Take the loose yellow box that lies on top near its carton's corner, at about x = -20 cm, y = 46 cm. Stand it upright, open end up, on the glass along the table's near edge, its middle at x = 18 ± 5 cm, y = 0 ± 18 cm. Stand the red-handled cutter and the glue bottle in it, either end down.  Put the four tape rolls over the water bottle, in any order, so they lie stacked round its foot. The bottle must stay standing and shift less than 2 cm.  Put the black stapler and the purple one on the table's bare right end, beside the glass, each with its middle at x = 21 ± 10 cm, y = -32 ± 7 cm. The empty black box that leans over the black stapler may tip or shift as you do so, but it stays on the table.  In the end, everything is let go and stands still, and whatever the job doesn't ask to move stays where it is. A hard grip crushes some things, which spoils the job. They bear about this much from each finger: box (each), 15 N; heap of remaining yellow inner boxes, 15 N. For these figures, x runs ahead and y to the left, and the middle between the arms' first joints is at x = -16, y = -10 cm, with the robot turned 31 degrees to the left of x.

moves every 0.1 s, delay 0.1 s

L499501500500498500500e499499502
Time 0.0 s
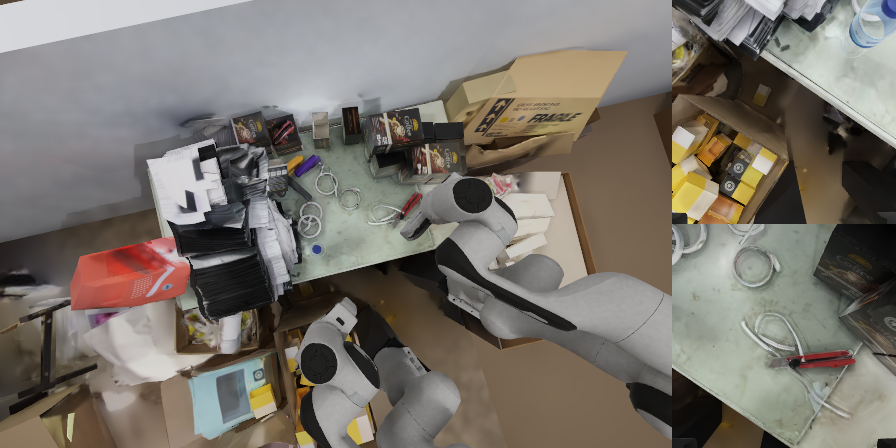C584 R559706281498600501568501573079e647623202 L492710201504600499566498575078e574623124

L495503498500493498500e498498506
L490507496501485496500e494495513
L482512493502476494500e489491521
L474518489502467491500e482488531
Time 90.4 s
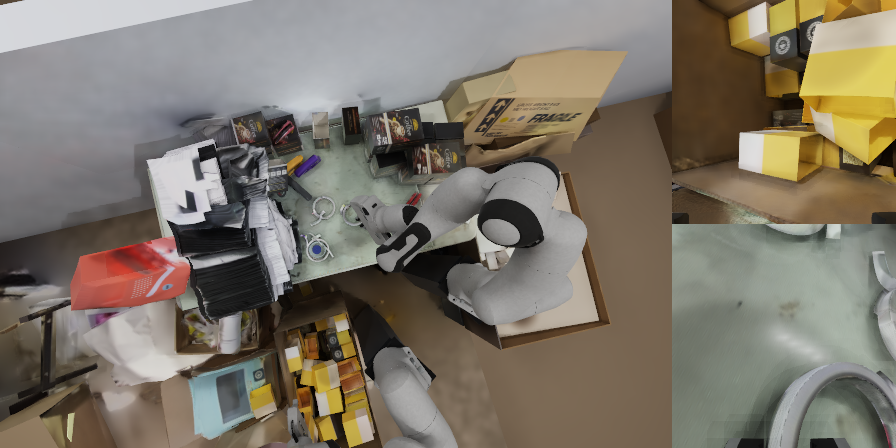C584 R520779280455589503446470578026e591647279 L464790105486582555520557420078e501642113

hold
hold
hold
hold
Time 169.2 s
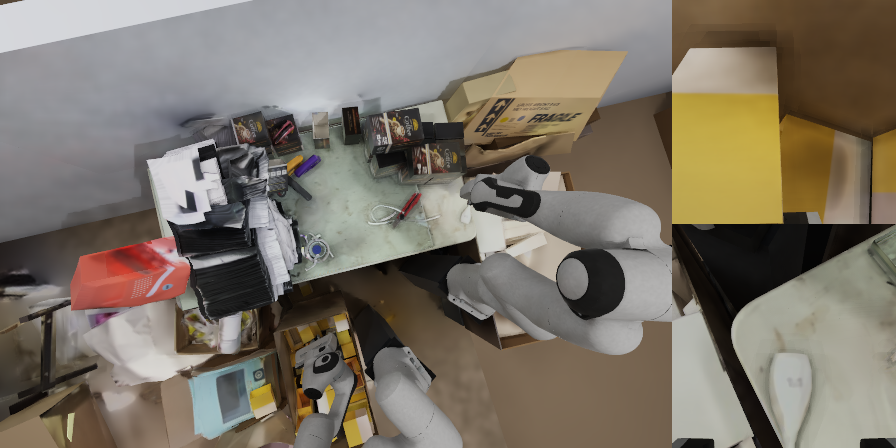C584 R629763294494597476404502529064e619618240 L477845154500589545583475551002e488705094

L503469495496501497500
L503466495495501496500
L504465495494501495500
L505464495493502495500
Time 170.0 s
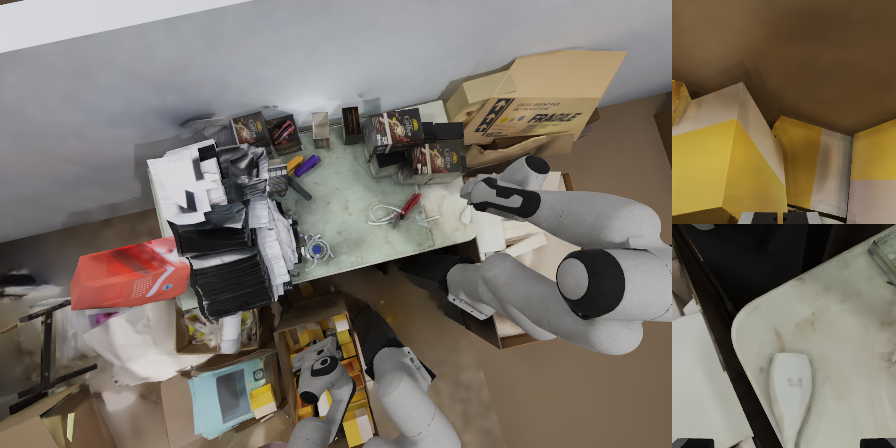C584 R629763294494597476404502529064e619618240 L477834153503592539583476550002e484692099

L507488495497500497500
L507490495498500497500
L506491496498500497500
L504491497498500498500
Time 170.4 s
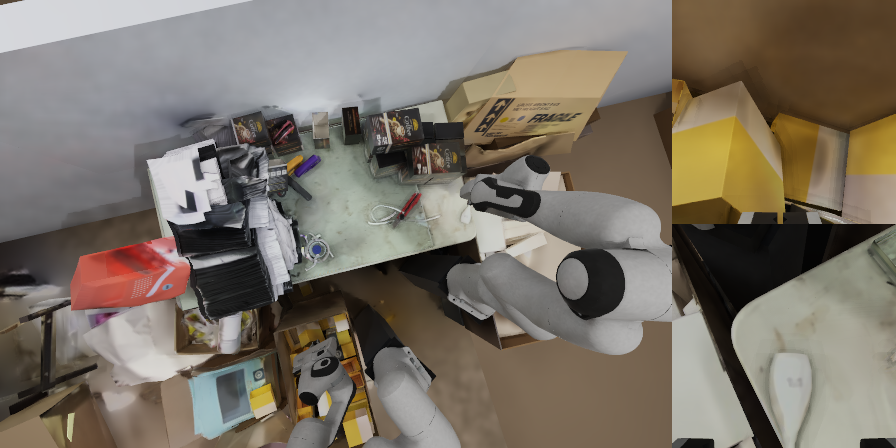C584 R629763294494597476404502529064e619618240 L478833152504592538583475550002e484690101

L502492498
L501495500
L500498500
hold
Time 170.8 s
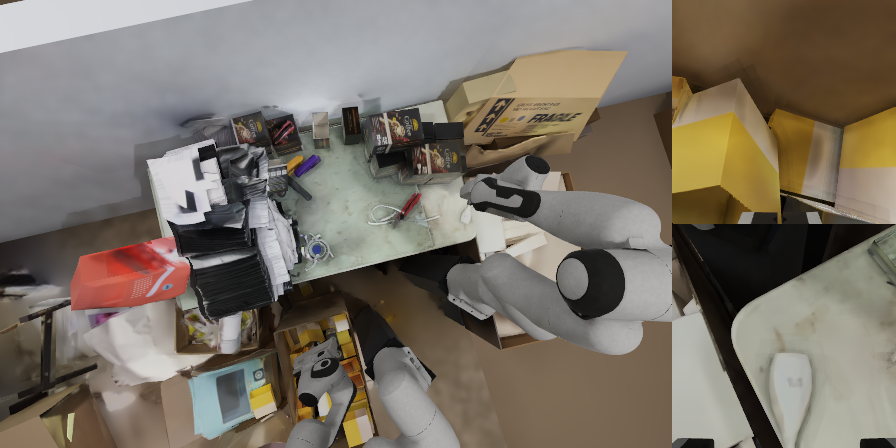C584 R629763294494597476404502529064e619618240 L478831152506593537583475551002e483686102

L500502500
L500503500
L500503500
L500502501
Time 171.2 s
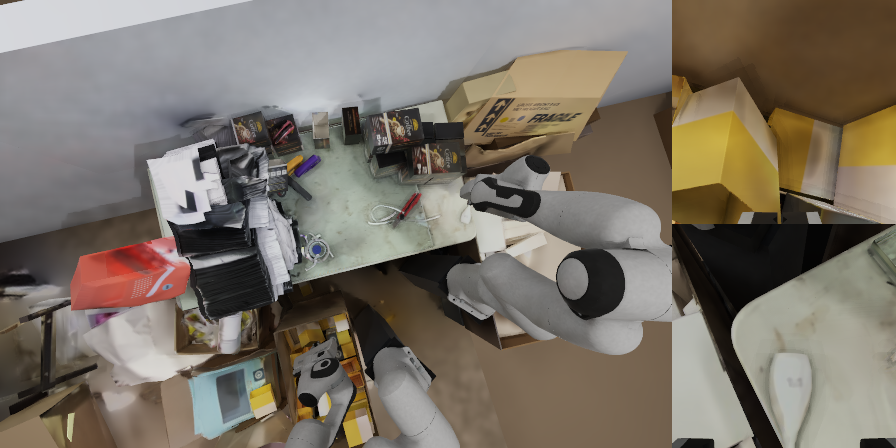C584 R629763294494597476404502529064e619618240 L479831151506593536582475551002e483686102

L499502501
L499502501
L499502501
L499502501
L499502501
L499502501
L499502501
L499502501
L499501501
L499501500
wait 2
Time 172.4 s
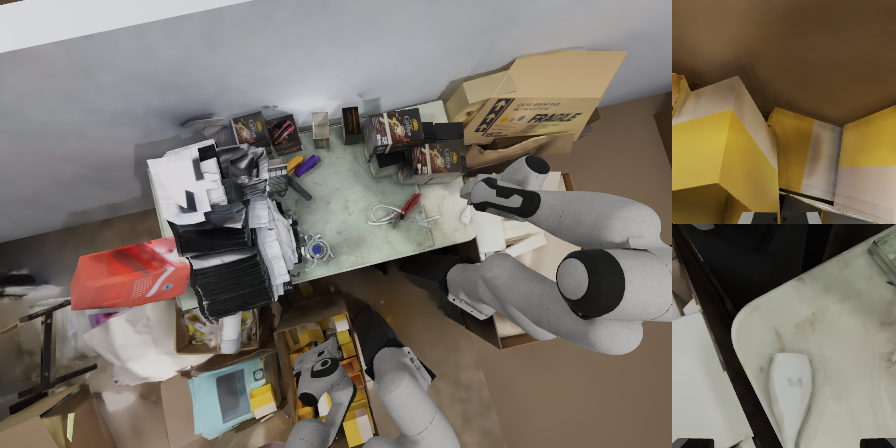C584 R629763294494597476404502529064e619618240 L479831151506593536582475551002e483687102

hold
hold
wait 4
L496500498500497502540
L492501495500493503540
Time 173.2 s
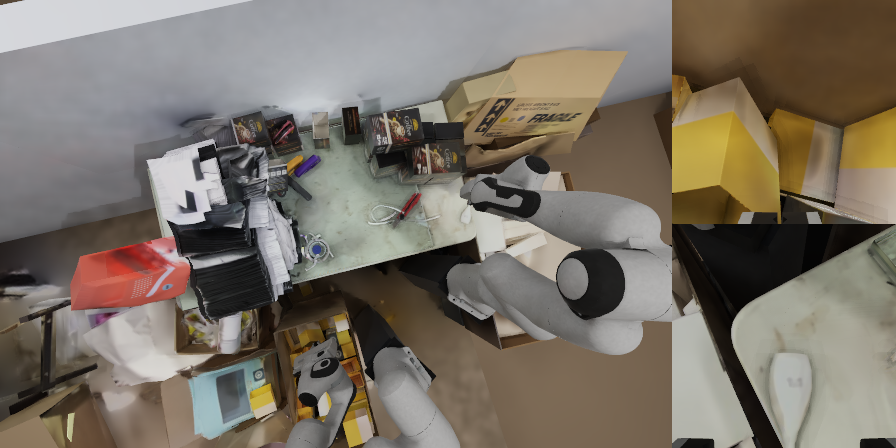C584 R629763294494597476404502529064e619618240 L478831152506593537582475551016e484687101

L486503492500488505540
L484504491500485506540
L488505494500487504528
L489505495500487504510
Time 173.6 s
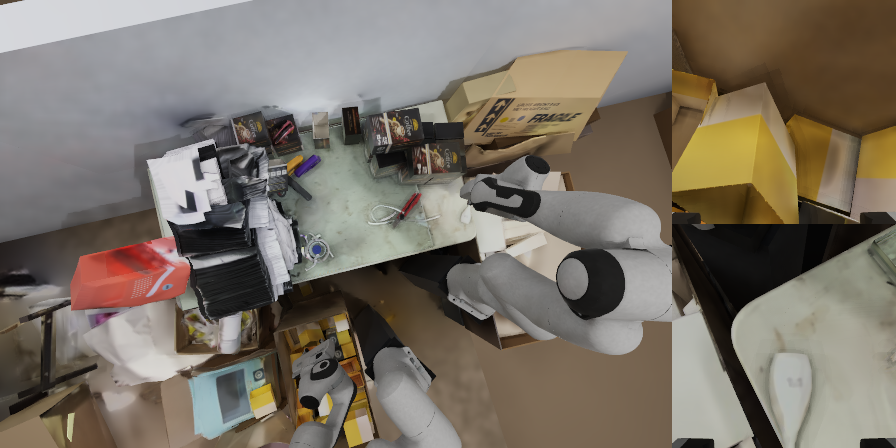C584 R629763294494597476404502529064e619618240 L475831149497593537578479559078e486689097

L489504497500488503500
L488504497499488504500
L489503498499489503500
L490503497499490503500
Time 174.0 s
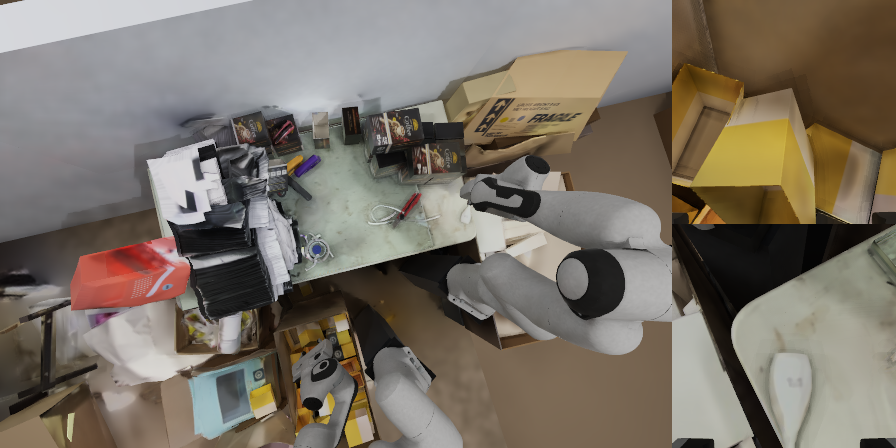C584 R629763294494597476404502529064e619618240 L472832148490592537573481566078e489693094

L491503497500490503500
L490503496500489503500
L492502497500491502500
L495502499500493501500
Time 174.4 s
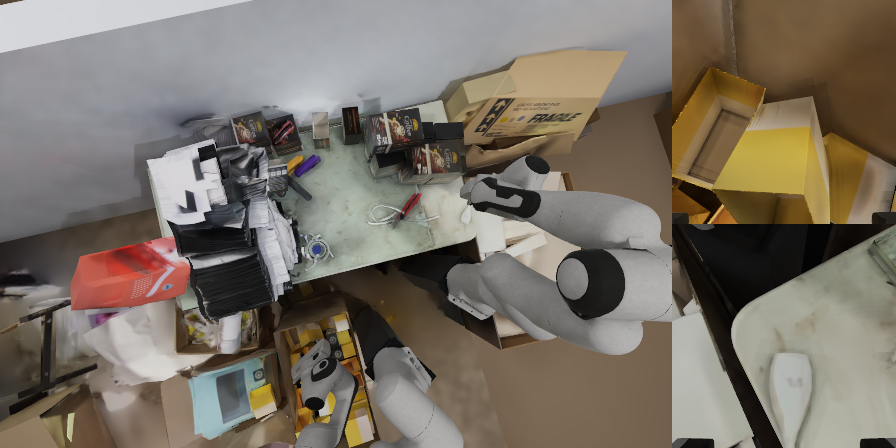C584 R629763294494597476404502529064e619618240 L469833146485592536568483571078e490695092

L497501500500495500500
L498501501499496500500
L498500501499497500500
L498500501
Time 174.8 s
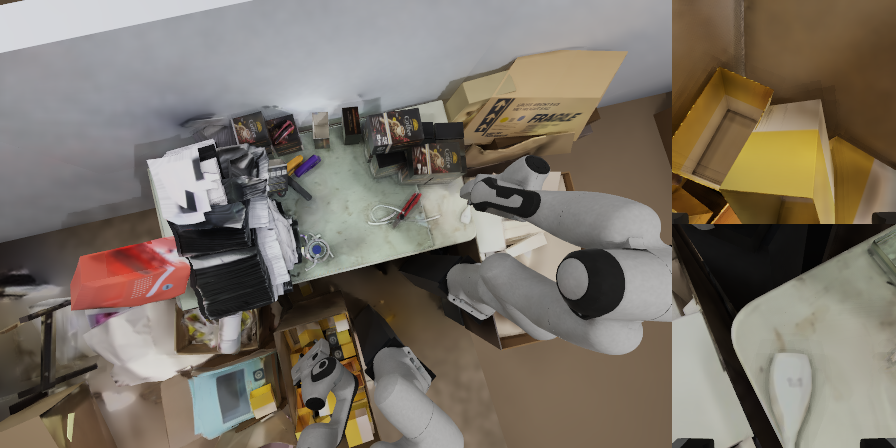C584 R629763294494597476404502529064e619618240 L469833146484592536567483573078e491696091

hold
hold
hold
hold
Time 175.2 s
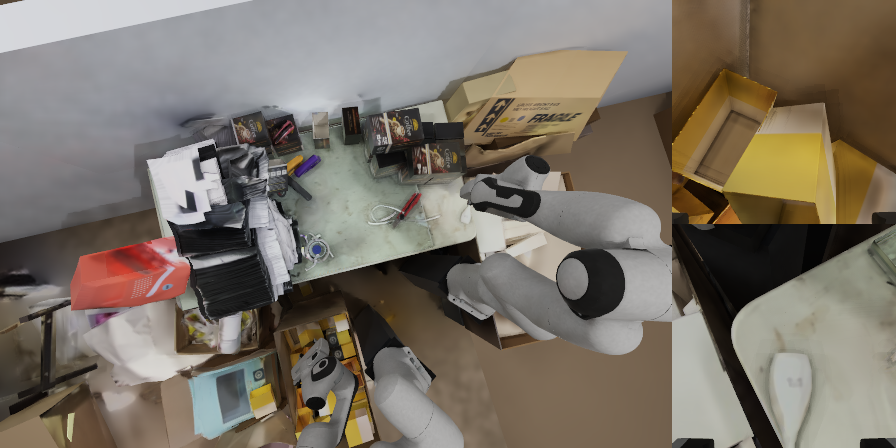C584 R629763294494597476404502529064e619618240 L469833147483592535565483574078e491697091

hold
hold
L501501498
L502501498
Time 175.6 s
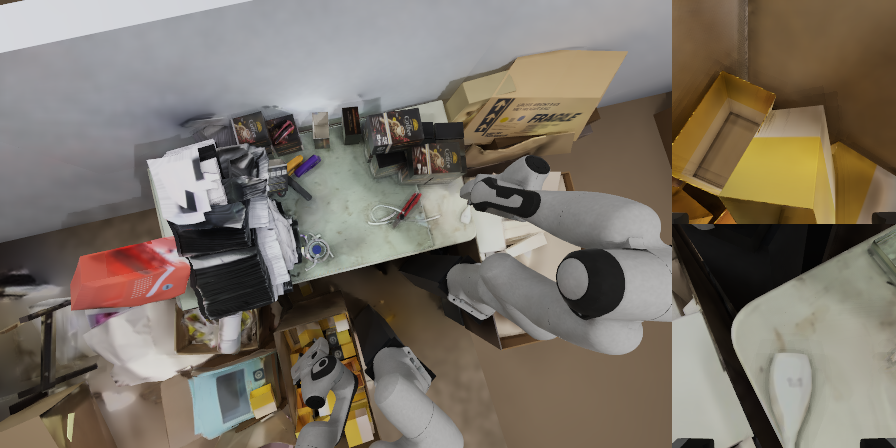C584 R629763294494597476404502529064e619618240 L468833147483592535565484574078e490697092

L502501498
L502500498
L501500499
hold
hold
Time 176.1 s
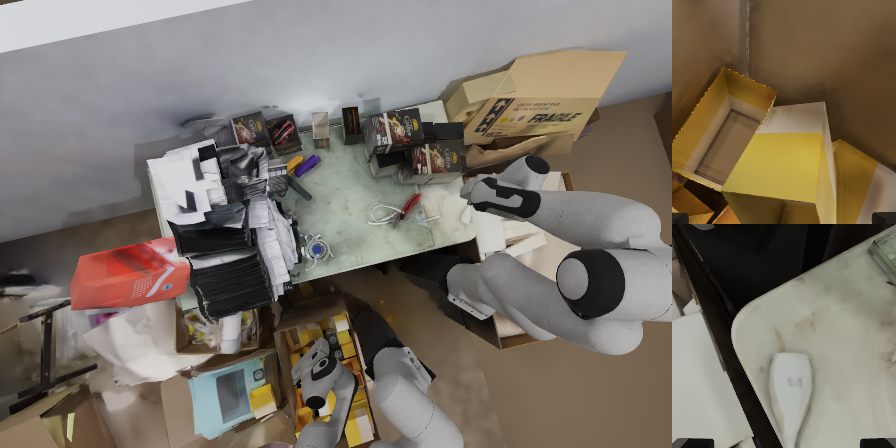C584 R629763294494597476404502529064e619618240 L469833147484592535566484574078e490697092

hold
L499502501
L499505502
L498507502
L498509502
L498511503501500500500
L498511503
L498512503
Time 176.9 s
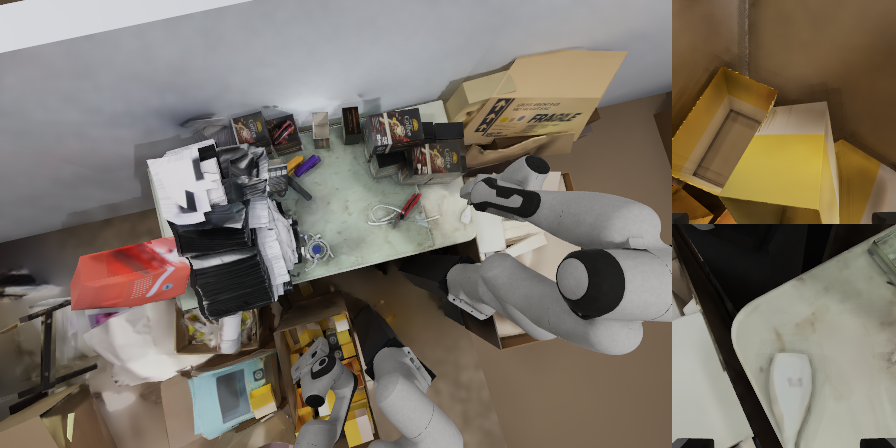C584 R629763294494597476404502529064e619618240 L468835147484592535565484574078e489698093

L497512503
L497511503501501499500
L497511504
L497512504
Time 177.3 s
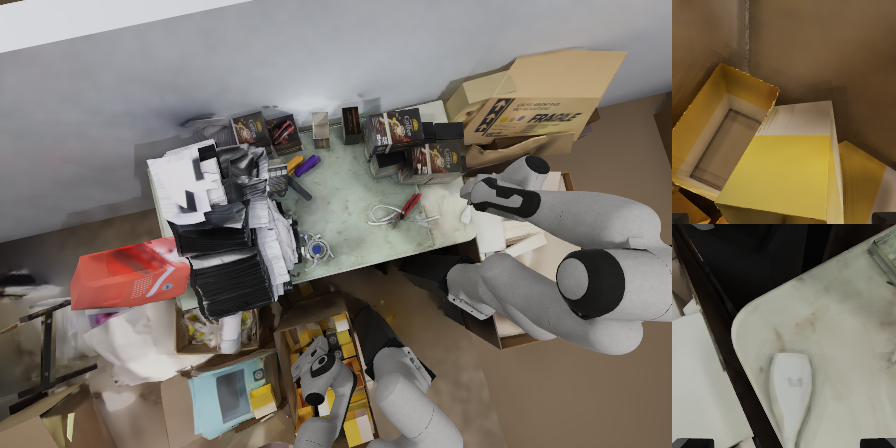C584 R629763294494597476404502529064e619618240 L467838148483592535565484574078e489701093

L498511504
L499511504
L499512504
L499510503
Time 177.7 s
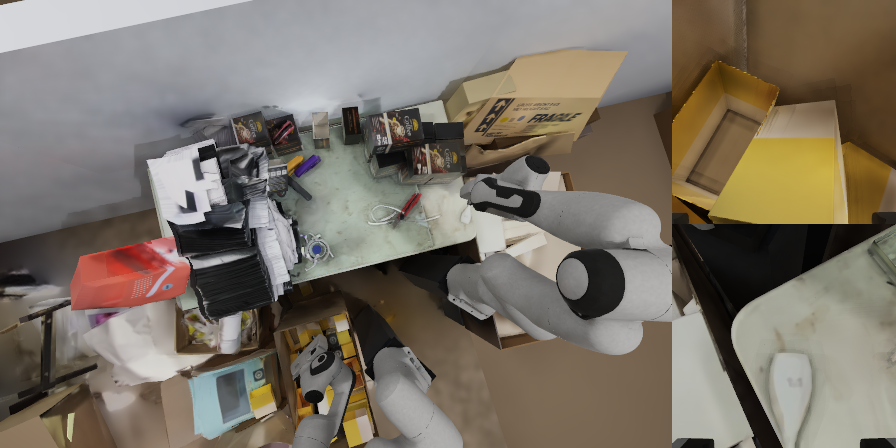C584 R629763294494597476404502529064e619618240 L467840149484592535566484574078e488703094

L498511504
L498511504
L498510504
L498510504
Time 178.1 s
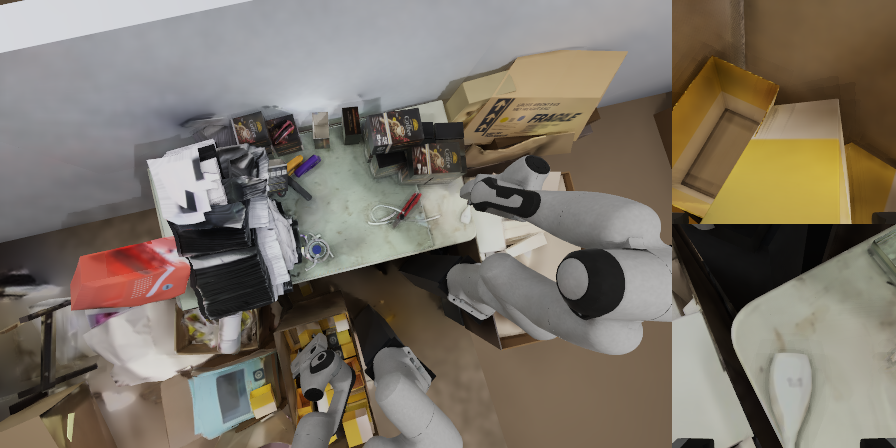C584 R629763294494597476404502529064e619618240 L467842149484592535566484574078e488705095

L498511504
L499510503
L501509504501502500500
L503508505501504500500
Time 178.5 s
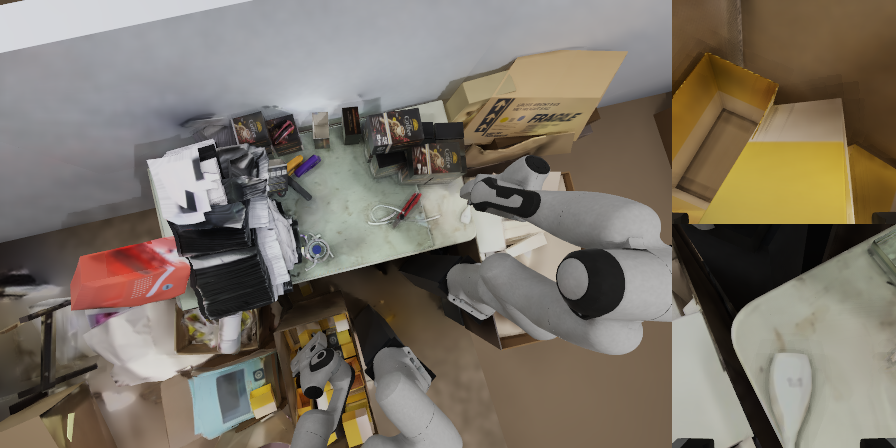C584 R629763294494597476404502529064e619618240 L466844150484592535566484574078e487707096

L505506506500506501500
L506505506499508502500
L507503507499509502500
L507503507499509503500
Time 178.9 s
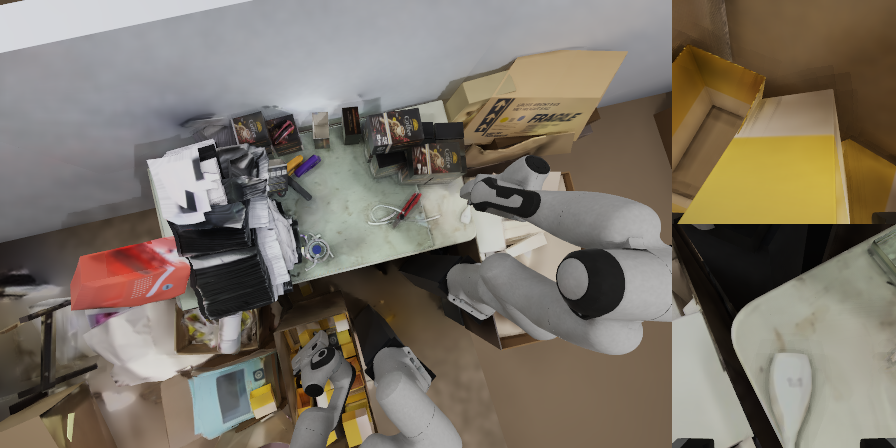C584 R629763294494597476404502529064e619618240 L468845152486593535569484571078e486708097

L507502507499509503500
L508501507498509504500
L506500505499507503500
L504499504500505503500
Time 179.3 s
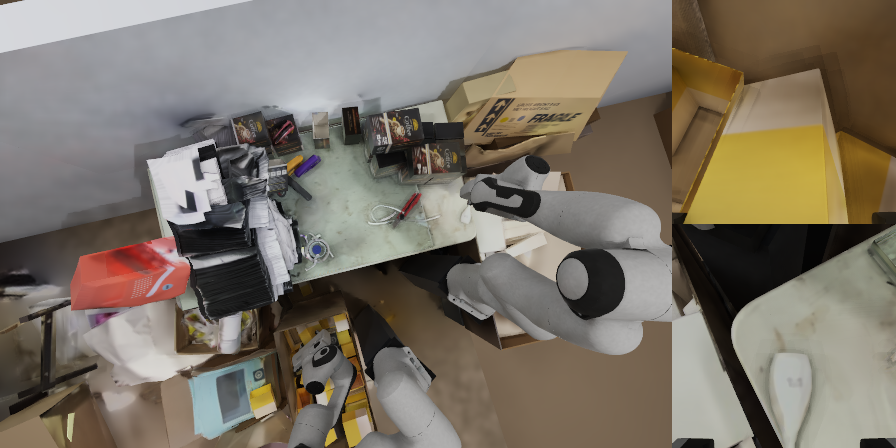C584 R629763294494597476404502529064e619618240 L470846153486593534573487567078e485709099

L503499502500504502500
L502498501501503502500
L502498501501503502500
L502498501501503502500
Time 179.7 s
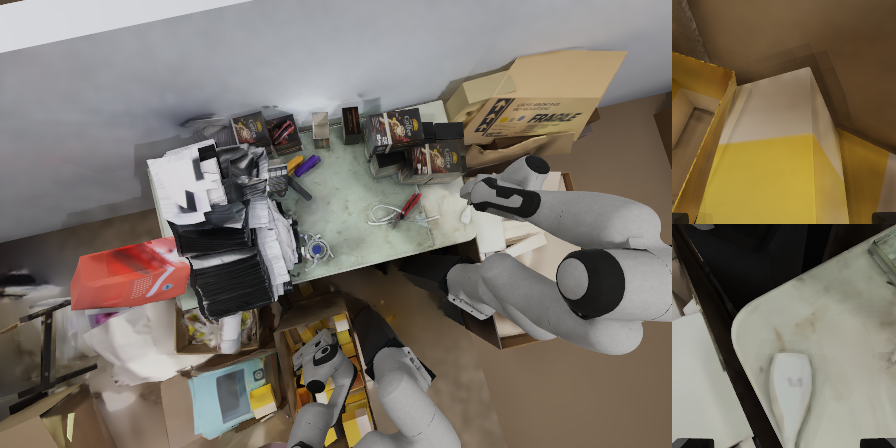C584 R629763294494597476404502529064e619618240 L470846153486593534574487566078e485709100

L502498501
L502498501
L501499500
hold
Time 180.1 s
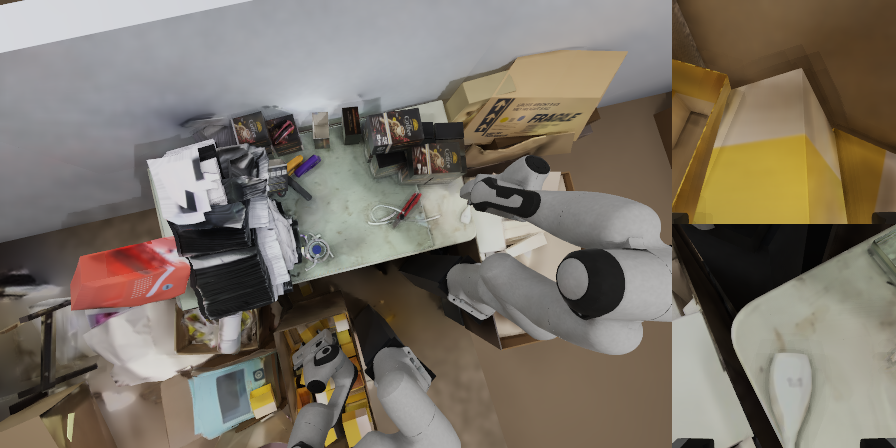C584 R629763294494597476404502529064e619618240 L471846154486593534576488564078e485709099

hold
hold
hold
L499500502
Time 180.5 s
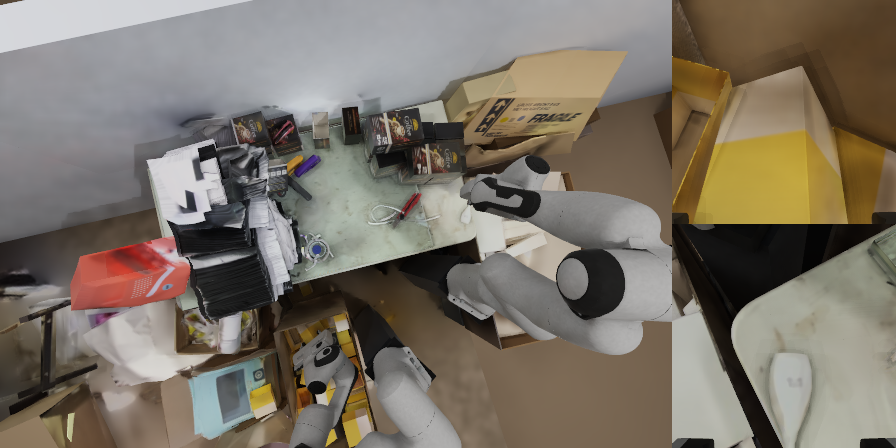C584 R629763294494597476404502529064e619618240 L471846153486593534576488564078e486709099

L499500502
L499500502
L499500501
hold
hold
